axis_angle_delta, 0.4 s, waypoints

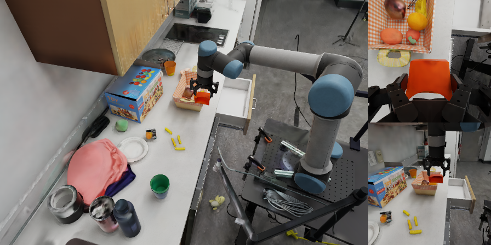R 606 72 385, 8 -12 -99, -91 -41 -2, 67. Camera 141 890 1188, 39 -55 -73, -81 -58 0

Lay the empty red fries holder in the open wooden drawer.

position: -13.1 -12.3 0.5; rotation: -0.01 -0.07 -1.00 26.1; gripper: 2.7
